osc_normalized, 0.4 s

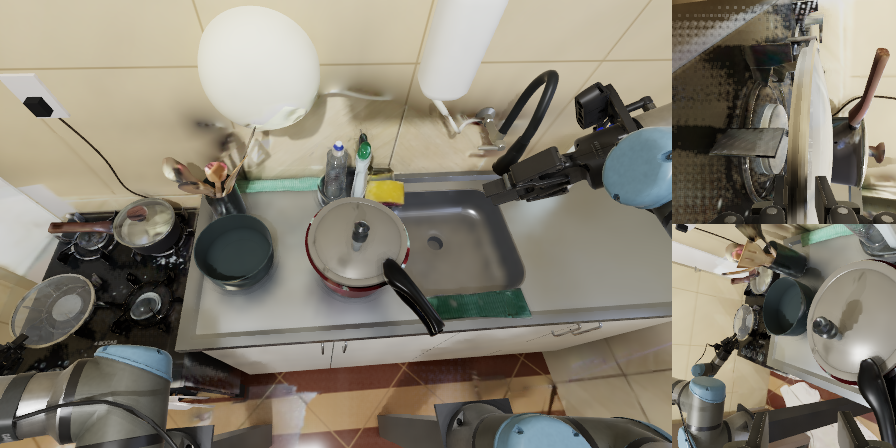R 361 -282 471, 10 75 -66, 17 -66 -73, 47. L 320 830 -81, 87 -42 -24, 22 -12 97, 21. Camera 88 4 862, 51 -7 -86, -8 -100 3

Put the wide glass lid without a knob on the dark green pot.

[0.000, 0.000, 0.000, 0.000, 0.000, 0.000, -0.09, -0.005, 0.001, 0.086, -0.101, -0.194, -0.004, 0.99]
